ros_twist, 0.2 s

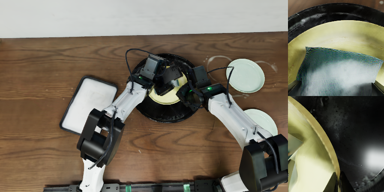R 365 -124 95, 29 21 -93, -66 -67 -35, 4. L 441 -75 102, 31 -63 -71, -93 -36 -9, 58. Camera 70 56 909, 35 -2 -94, -4 -100 1

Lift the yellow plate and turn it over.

right_twist: {linear: {x: 0.001, y: 0.004, z: -0.001}, angular: {x: 0.00, y: -0.01, z: 0.02}}
right_gripper: {position: 0.000}
left_twist: {linear: {x: 0.057, y: -0.011, z: 0.012}, angular: {x: 0.06, y: 0.02, z: 0.00}}
left_gripper: {position: 0.018}
